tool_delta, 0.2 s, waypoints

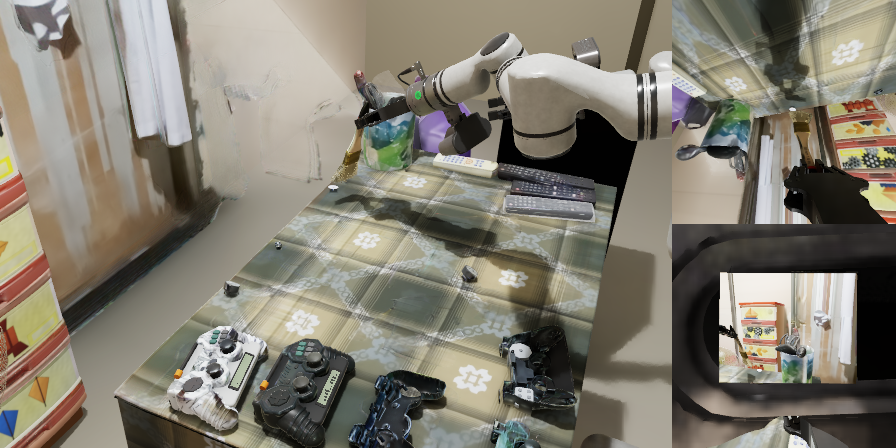R 339 489 1266, -94 27 19, 20 0 98, 66. L 57 442 1081, -57 52 63, -73 3 -68, 19. Camera 634, 0 52 85, 100 0 0

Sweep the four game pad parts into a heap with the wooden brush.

L495484548504491502481
